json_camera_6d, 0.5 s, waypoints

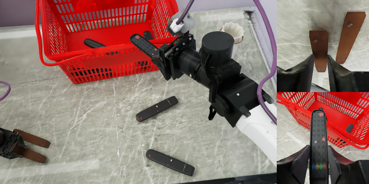R 56 -97 662, -65 -50 57, 73 -62 29, 35. L -392 193 845, 1 43 90, 33 -85 40, 28. Camera 870, 0 -44 -90
{"right": {"position": [0.056, -0.097, 0.662], "rotation": [-0.215, -0.605, -0.766, 0.729, -0.622, 0.287], "gripper": 0.035}, "left": {"position": [-0.392, 0.193, 0.845], "rotation": [-0.944, -0.297, 0.146, 0.331, -0.854, 0.401], "gripper": 0.028}}

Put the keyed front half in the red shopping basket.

{"right": {"position": [0.050, -0.224, 0.733], "rotation": [-0.163, -0.687, -0.708, 0.890, -0.412, 0.195], "gripper": 0.000}, "left": {"position": [-0.390, 0.202, 0.853], "rotation": [-0.945, -0.293, 0.149, 0.328, -0.847, 0.417], "gripper": 0.023}}
